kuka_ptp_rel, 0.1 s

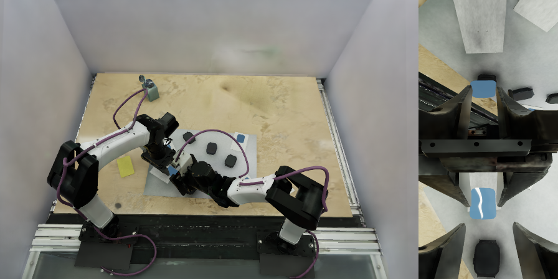R joints 64 97 39 31 5 1, 206 81 71, 47 76 -45, 85 -53 1, 65. L joints -32 94 67 -62 1 -90, 223 120 83, -1 -2 -100, 85 -53 0, 31. Camera -156 -34 966, 50 1 -86, 6 -100 2

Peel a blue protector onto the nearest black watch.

R: PTP_REL {A1 0.72, A2 -3.14, A3 -2.70, A4 1.08, A5 0.91, A6 0.61}
R: GRIP(65.7)
L: PTP_REL {A1 -2.78, A2 0.88, A3 0.67, A4 0.95, A5 -0.33, A6 -1.35}
L: GRIP(27.8)
